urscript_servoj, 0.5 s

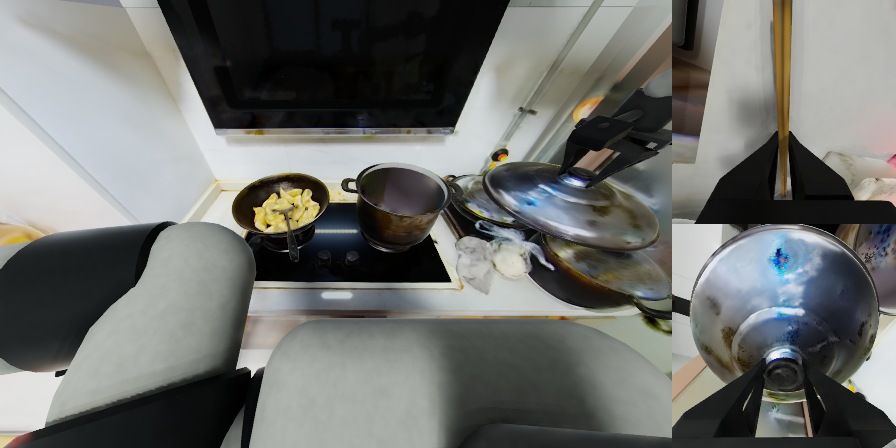R joints -104 82 -85 -85 12 -26 -91, 384 -406 366, 0 0 -100, 94 35 0, 42. L joints -12 97 -43 -78 -89 -45 0, 202 646 10, -12 24 -96, -42 87 26, 11. Torso joints 600. Base. Camera 64 61 559, 70 0 -71, 0 -100 0
servoj([-1.8160, 1.4393, -1.4778, -1.4922, 0.2072, -0.4609, -1.5828]) # right
rq_move(135) # right
servoj([-0.2152, 1.6856, -0.7422, -1.3559, -1.5577, -0.7783, -0.0040]) # left
rq_move(223) # left
set_torso([0.600])
set_base([0.000, 0.000, 0.0000])

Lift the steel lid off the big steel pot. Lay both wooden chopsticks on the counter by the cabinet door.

servoj([-1.8160, 1.4411, -1.4782, -1.4922, 0.2050, -0.4609, -1.5830]) # right
rq_move(255) # right
servoj([-0.2132, 1.6831, -0.7381, -1.3519, -1.5601, -0.7746, 0.0034]) # left
rq_move(182) # left
set_base([0.000, 0.000, 0.0005])
